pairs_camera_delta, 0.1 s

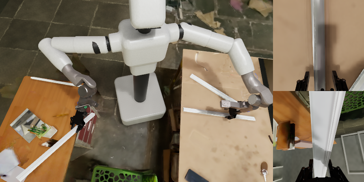R -361 224 974, -38 88 29, 85 46 -27, 31. L 619 151 1136, -18 33 93, 14 -92 36, 53. Camera 1151, 0 -40 -92

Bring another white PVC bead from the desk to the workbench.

R: position x=+120 y=+27 z=-20 rotation rx=+2.4 ry=-15.5 rz=-20.0 grip=-31 | L: grip=+1
